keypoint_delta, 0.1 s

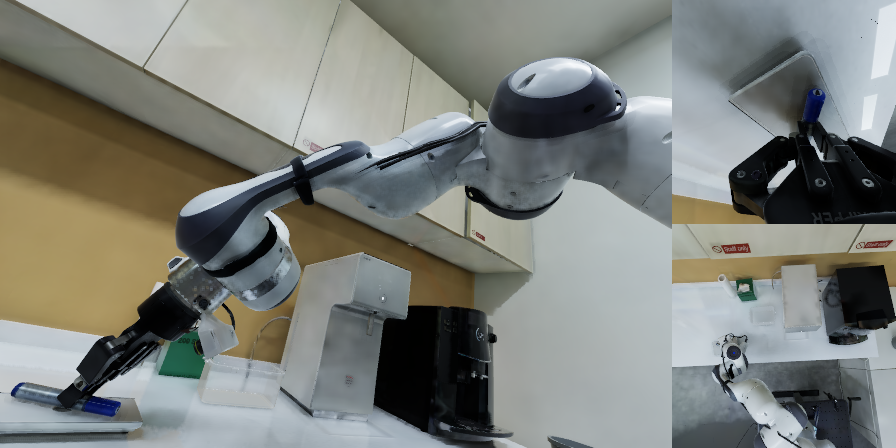R -316 141 419, -50 86 -7, 15 0 -99, 17. Camera 182, -8 -37 93, 98 -21 0

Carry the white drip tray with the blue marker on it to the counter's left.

R501498499502501488498501514
